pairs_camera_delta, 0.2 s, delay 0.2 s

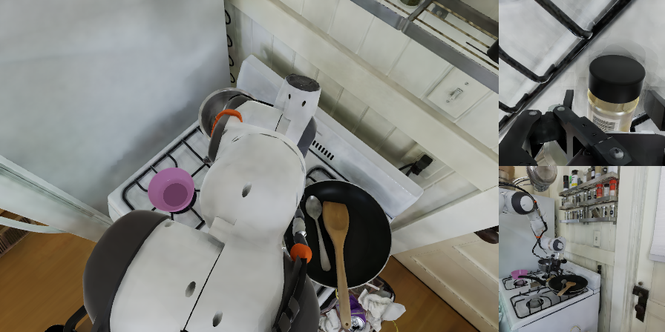R 53 49 907, -16 62 77, 99 13 10, 71. Camera 902, -1 -37 -93

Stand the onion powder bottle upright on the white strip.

rotation rx=+0.0 ry=+0.1 rz=+0.1 grip=-44
